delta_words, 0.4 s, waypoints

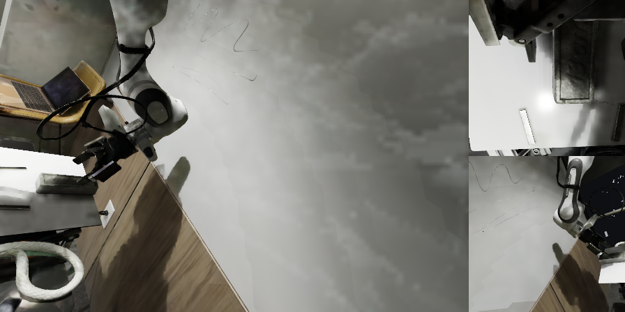R -254 404 484, -40 82 -40, 72 0 -70, 89. Camera 513, 16 24 96, 83 -55 0

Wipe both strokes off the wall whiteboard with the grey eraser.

R left 4 down 27 near 4 tipaway 1 tipright 1
